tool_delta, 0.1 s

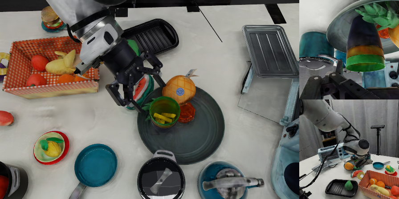R 5 488 246, 58 67 -47, 63 0 77, 88. Camera 617, 0 89 45, 100 1 0

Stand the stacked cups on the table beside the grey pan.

R489495526501500500499
